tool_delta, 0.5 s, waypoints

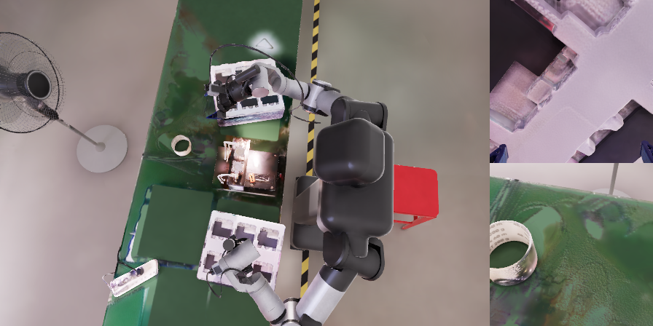R -160 1171 568, -81 58 -11, -13 0 99, 103. L -12 1234 -42, -3 100 1, -49 -3 87, 83. Camera 1379, 0 97 26, 100 0 0

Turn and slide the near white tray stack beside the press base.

L495502546503498497499
